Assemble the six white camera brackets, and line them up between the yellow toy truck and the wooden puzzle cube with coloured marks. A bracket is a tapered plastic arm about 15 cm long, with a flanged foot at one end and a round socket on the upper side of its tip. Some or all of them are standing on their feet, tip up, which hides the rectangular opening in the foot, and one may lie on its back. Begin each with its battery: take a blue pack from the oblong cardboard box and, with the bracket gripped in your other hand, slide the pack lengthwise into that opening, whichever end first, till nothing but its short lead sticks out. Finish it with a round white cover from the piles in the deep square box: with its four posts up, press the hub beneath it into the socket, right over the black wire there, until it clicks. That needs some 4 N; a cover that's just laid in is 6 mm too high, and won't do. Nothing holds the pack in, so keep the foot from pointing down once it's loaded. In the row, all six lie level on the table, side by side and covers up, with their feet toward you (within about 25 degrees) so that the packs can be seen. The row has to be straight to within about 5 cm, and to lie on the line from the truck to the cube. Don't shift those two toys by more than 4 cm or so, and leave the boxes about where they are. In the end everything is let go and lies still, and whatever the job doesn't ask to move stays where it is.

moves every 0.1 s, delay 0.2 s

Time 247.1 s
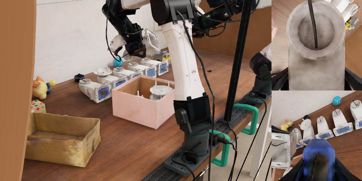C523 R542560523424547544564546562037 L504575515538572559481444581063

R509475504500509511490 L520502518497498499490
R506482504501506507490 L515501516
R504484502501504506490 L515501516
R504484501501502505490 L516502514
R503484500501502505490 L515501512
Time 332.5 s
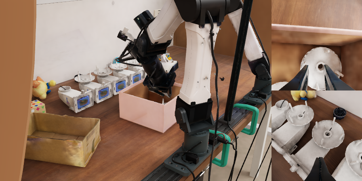C523 R479591535421561499499501600000 L526605479537582544584491447023

R500502500 L489481519511500503500
R500502500 L489481519511500503500
R501502500 L492482515509500502500
R501502500 L494484513507501502500
R501502500 L495486511506501502500
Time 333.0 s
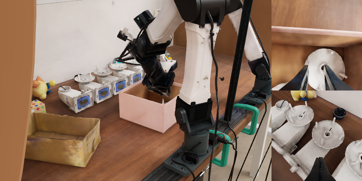C523 R479591535421561499499501600000 L525604481536580548585493447023

R501502500 L496489508505500502500
R501502500 L498493503
R501502500 L499496501
R501502500 L499498501
R501502500
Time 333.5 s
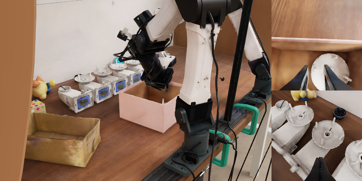C523 R479591535421561499499501600000 L524601483535578552584498446023

R501502500
R501502500 L500508500500500500500
R500502500 L500515500500501500500
R500502500 L501523497
R501502500 L505531491495502498500
R501502500 L507532487493502497500
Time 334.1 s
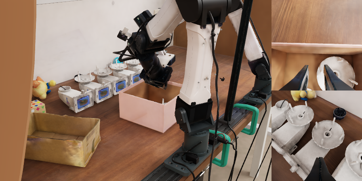C523 R479591535421561499499501600000 L522600486533575557584504446023

R500502500 L507530487494502497500
R501502500 L506527489495502497500
L507527488494501497500
R500502500 L508526487494501497500
R500502500 L508523487494501497500
